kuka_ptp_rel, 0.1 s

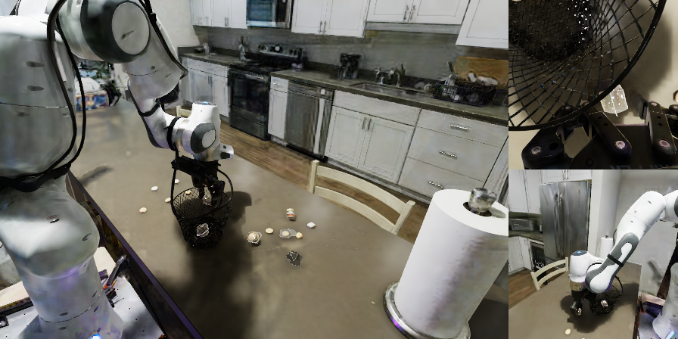R joints 7 13 14 -137 -5 148 17, 465 189 21, -2 1 -100, -16 99 1, 55. Camera -11 -507 590, 63 62 -47, 72 -70 4

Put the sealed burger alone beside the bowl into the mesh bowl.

PTP_REL {A1 -0.11, A2 0.08, A3 0.09, A4 -0.02, A5 -0.02, A6 0.12, A7 0.05}
GRIP(26.0)
